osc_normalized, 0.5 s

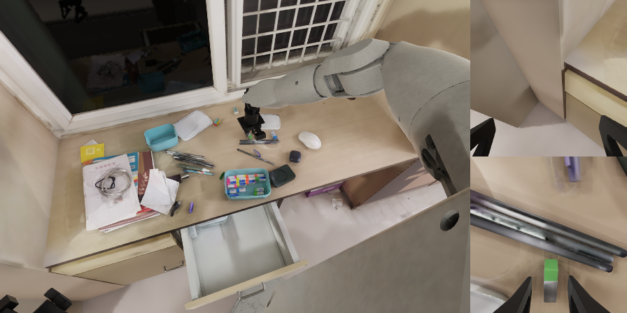R 492 -617 23, 0 0 -100, 57 82 0, 32. L 607 271 153, 80 5 -60, -3 -99 -12, 89. Base. Head -57 57. Camera 183 -18 866, 29 -45 -84, -84 -55 0

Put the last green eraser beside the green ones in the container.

[0.000, 0.037, -0.005, 0.001, 0.016, 0.013, 0.91, 0.000, 0.000, 0.000, 0.000, 0.000, 0.000, -0.98, 0.000, 0.000, 0.000, 0.000, 0.000]
